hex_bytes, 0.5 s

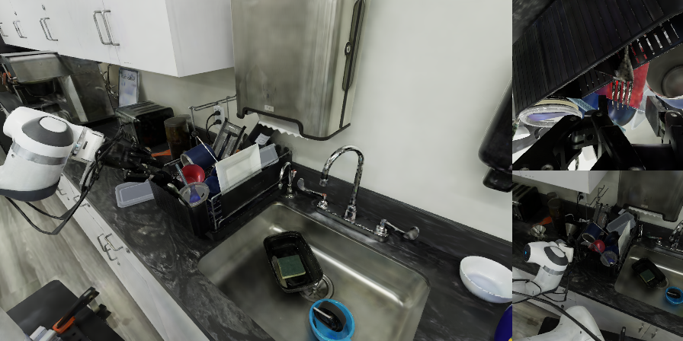R -307 389 663, 73 60 32, -15 -31 94, 42. Camera 597, -1 51 86, 100 2 0

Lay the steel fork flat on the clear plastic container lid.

7F880F9CF8A5865787856
